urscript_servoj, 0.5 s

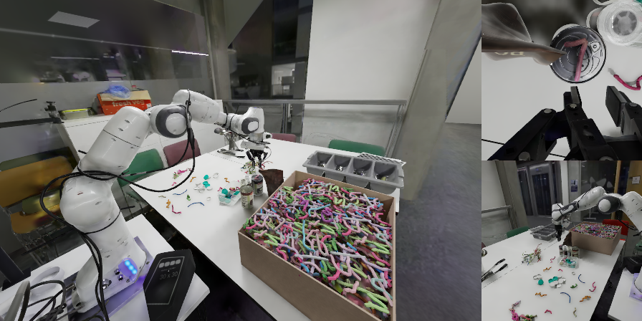R joints -7 44 1 -71 0 115 -23, 744 -79 179, -1 1 -100, -31 95 1, 31. Camera 6 -647 641, 66 63 -41, 66 -74 -7
servoj([-0.1186, 0.7623, 0.0155, -1.2478, 0.0072, 2.0113, -0.4094])
rq_move(165)

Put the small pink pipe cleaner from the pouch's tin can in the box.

servoj([-0.1218, 0.8121, 0.0137, -1.2559, -0.0043, 2.0704, -0.4189])
rq_move(164)
